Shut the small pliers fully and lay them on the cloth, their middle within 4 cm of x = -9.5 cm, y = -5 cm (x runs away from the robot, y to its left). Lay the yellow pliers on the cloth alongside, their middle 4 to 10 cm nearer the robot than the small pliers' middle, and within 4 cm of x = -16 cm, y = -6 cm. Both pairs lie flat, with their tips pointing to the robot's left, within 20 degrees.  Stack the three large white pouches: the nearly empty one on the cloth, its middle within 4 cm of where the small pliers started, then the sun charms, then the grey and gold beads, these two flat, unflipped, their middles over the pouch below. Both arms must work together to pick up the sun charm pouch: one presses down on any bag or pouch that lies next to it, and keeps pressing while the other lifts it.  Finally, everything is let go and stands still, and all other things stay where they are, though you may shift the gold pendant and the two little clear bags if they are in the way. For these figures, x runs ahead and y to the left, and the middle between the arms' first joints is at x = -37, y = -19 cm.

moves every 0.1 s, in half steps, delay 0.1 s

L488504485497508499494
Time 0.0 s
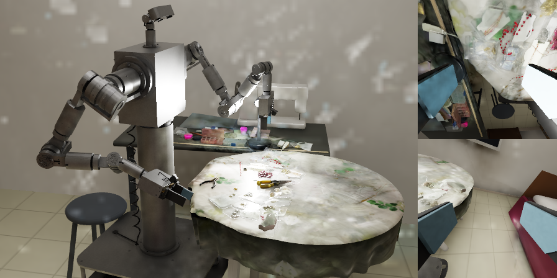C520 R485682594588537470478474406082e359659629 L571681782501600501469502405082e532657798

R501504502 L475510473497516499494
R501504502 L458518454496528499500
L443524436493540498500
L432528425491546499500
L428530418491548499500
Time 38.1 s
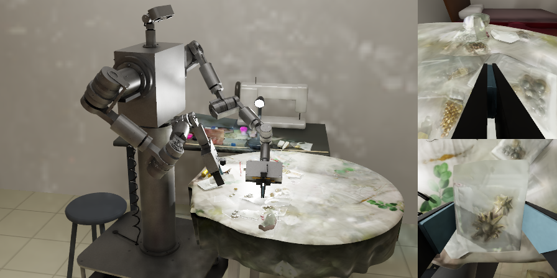C520 R514708685537593502505500400074e471651624 L556716665488550414401500514000e529649769

R468510548498456507490
R463512552499450509490
R462512554497446510490
R474518539498460507490
R485524524499478503490
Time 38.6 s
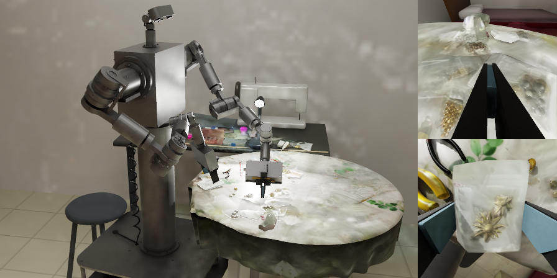C520 R504711699526595516548501412074e473649625 L556716665488550414401500514000e529649769

R491528512498490501490 L500502500
R497528503
R500514500500498500514
R499502498500498500508
hold
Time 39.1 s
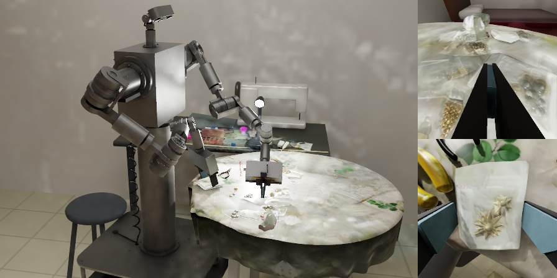C520 R503716700525596516552500415081e472649627 L556716665488550414401500514000e529649769

hold
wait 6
R500482500 L500480500
R500464500 L500460500
R500454477499506504500 L489464504507484502540
R496450453498510507500 L485466505512464504540
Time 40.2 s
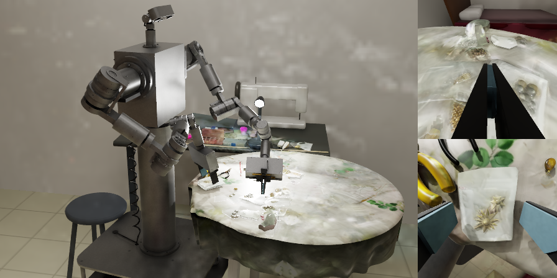C520 R503710698523596515551501414081e473648623 L558711665492552415400499508013e528654775

R493458422495516510500 L462472505515444507540e404598545
R490468397495520515500 L447470500517420511540e319622493
R492470390495522517500e483506436 L456462503519396512533e276608445
R490470389493522517500e476512440 L475456513523374511516e264572407
R487470394495522517500 L491452522520368510500e331532408
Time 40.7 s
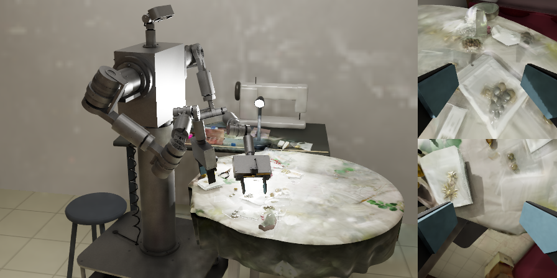C520 R500700671512599506534502406081e472645609 L546713665515567427403496477082e514665776

R491470393495522515500 L496452529518372508500e409494412
R491474405494518513500 L499450522511400502500e470474430
R492476418495516510500e479506465 L500454511505430496500e512466445
R494484443496512508500e479516484 L497472499501470496500e515478471
R495492468499508504500 L501490496
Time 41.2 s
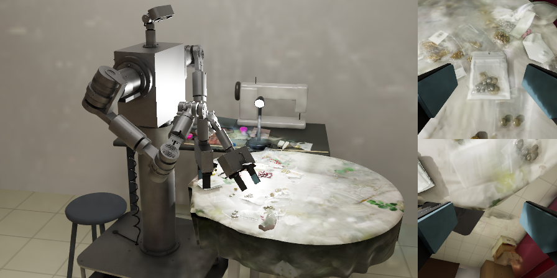C520 R497693647501600500519500402081e468645597 L545706668550574456436498423082e502664763

R499496485
R501500496
hold
hold
L503522501
L503546503500502500500
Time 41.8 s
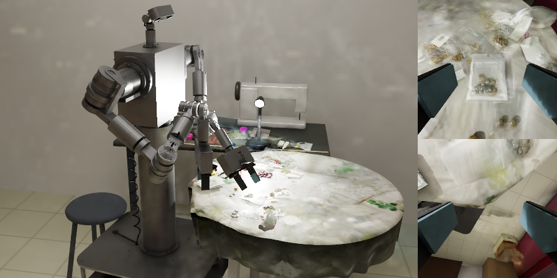C520 R497693645500600500517500401081e467645596 L545708668551574456436498423082e502664763

L502548506
L501542504e478510504
L501522502e479508501
L498506501
hold
